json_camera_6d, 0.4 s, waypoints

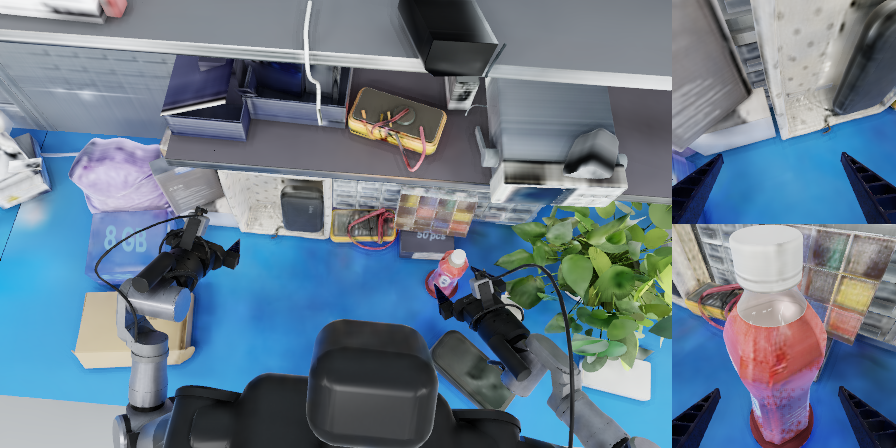R 290 131 1264, -39 -58 71, 90 -38 19, 102. L -279 23 1221, 25 -46 85, 94 34 -10, 103. Camera 1320, 1 -40 -91
{"right": {"position": [0.290, 0.131, 1.264], "rotation": [-0.166, -0.719, -0.675, 0.904, -0.384, 0.186], "gripper": 0.102}, "left": {"position": [-0.279, 0.023, 1.221], "rotation": [0.242, -0.820, -0.519, 0.937, 0.337, -0.095], "gripper": 0.103}}

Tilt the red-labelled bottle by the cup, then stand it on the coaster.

{"right": {"position": [0.310, 0.148, 1.195], "rotation": [-0.169, -0.717, -0.676, 0.903, -0.387, 0.185], "gripper": 0.103}, "left": {"position": [-0.279, 0.023, 1.221], "rotation": [0.242, -0.820, -0.519, 0.937, 0.337, -0.095], "gripper": 0.103}}
